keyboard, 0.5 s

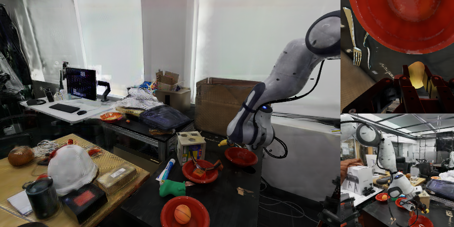R 357 492 836, -8 83 55, -83 26 -50, 24. Camera 604, 0 35 94, 100 -1 0

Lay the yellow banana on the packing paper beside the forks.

> d19 f13 w52 i3 e14 j4 x24
